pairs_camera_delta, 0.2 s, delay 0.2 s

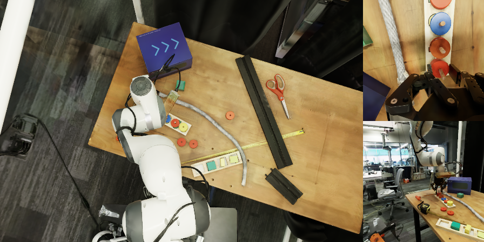R -134 -53 1364, 0 17 99, -51 85 -15, 35. Camera 1374, 0 -17 -99

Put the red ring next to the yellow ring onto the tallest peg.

position x=+1 y=+0 z=-2 rotation rx=+0.0 ry=+0.1 rz=+0.2 grip=+20
